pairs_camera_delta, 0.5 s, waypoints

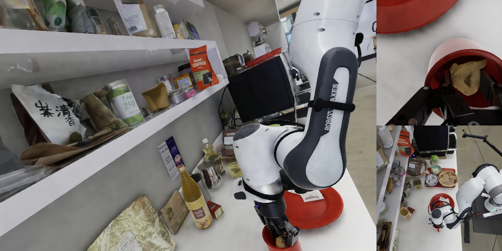R 261 323 504, 36 91 21, 34 8 -94, 41. Camera 548, -36 -91 -21

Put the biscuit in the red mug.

rotation rx=+0.0 ry=+0.2 rz=-0.3 grip=+15
